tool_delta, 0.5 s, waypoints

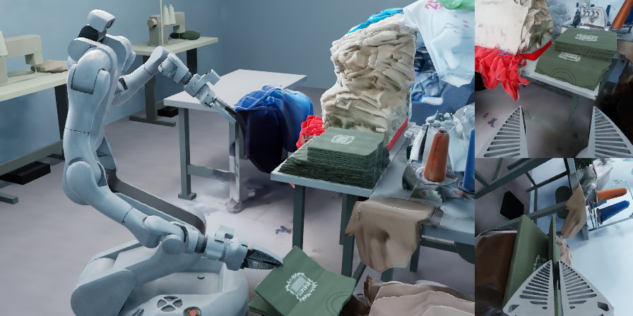R 125 892 1489, 95 31 8, 32 -92 -21, 9. L -16 624 2212, 76 65 -1, -2 1 -100, 119. Base. Camera 806, 0 34 94, 100 0 0

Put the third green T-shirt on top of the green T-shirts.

R502475495499500499491 L500500500500500500501 B500500500
